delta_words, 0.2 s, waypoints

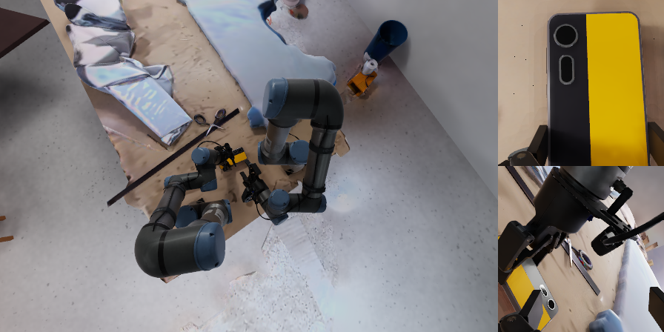R -25 988 148, -53 32 79, 27 -81 51, 87. L -115 1141 208, 31 94 12, 40 -2 -92, 79. Camera 1163, 0 99 15, 100 0 0

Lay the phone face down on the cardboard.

R right 0 open 1 L left 1 down 2 away 1 tipaway 1 close 40
